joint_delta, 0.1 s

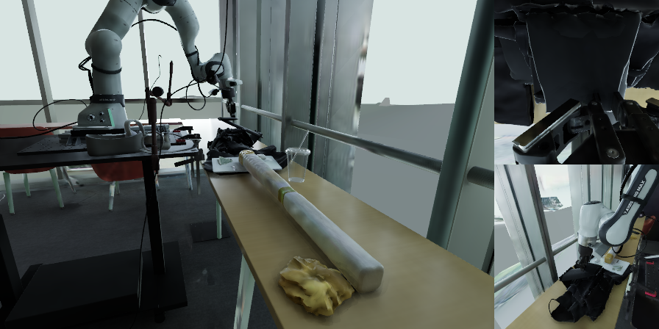R joints 24 32 -5 -120 -7 163 25, 590 197 198, 19 0 -98, 0 100 0, 18. Camera 258 -1316 372, 25 93 -28, 96 -26 0

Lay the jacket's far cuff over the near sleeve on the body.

R494512504500503509496482
